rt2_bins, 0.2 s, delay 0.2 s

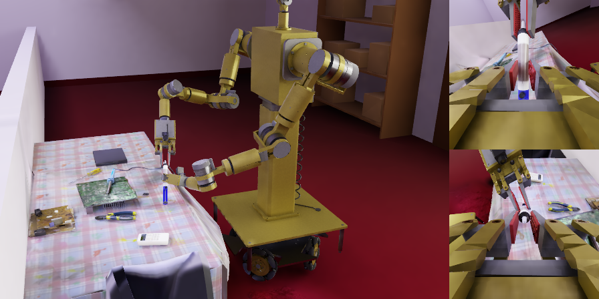R 532 -5 169, 18 69 -71, 98 -18 7, 20. L 540 55 125, 23 -94 -26, -93 -13 -35, 18. Base. Camera 916 1824 907, -32 -88 -34, -94 34 0

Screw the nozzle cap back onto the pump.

0 128 128 128 128 133 123 218 128 128 128 128 128 128 255 128 128 128
